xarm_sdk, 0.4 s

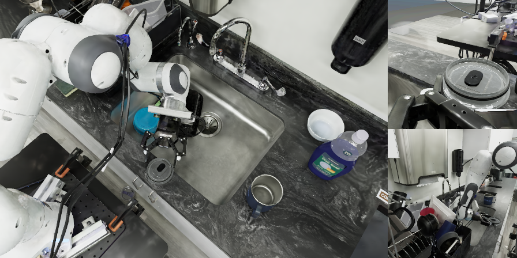R 344 -99 16, -85 -48 -21, -50 87 2, 88. Camera 176 -387 899, 34 29 -89, 64 -77 0
arm.set_servo_cartesian([344.3, -99.0, 16.3, 175.6, -77.8, -145.9])
arm.set_gripper_position(850)

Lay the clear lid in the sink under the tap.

arm.set_servo_cartesian([344.3, -101.3, 21.2, 178.7, -77.1, -148.6])
arm.set_gripper_position(465)
